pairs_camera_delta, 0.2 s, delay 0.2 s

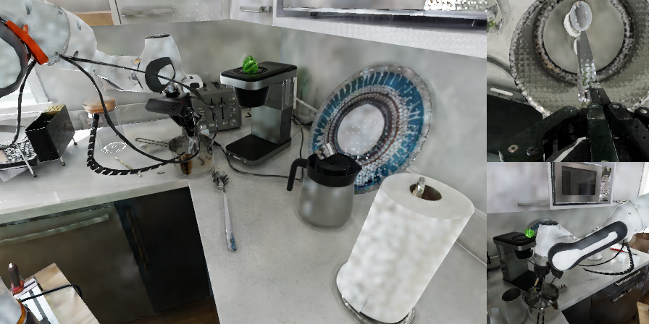R -195 -109 964, 13 72 68, -90 -20 38, 4. Camera 548, -3 -85 -52

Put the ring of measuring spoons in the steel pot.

position x=+18 y=+21 z=+44 rotation rx=+0.1 ry=-0.3 rz=+0.5 grip=-3
